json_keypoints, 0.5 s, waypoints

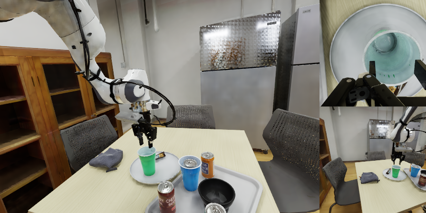R 600 -42 159, 0 0 -100, 34 94 0, 55. Camera -12 -339 501, 92 32 -24, 30 -95 -10
{"arm": {"points": [600.1, -42.0, 278.6, 586.8, -76.9, 158.6, 612.6, -6.7, 158.6]}}

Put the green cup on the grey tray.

{"arm": {"points": [603.4, -41.8, 254.5, 590.2, -76.7, 134.5, 616.0, -7.0, 134.4]}}
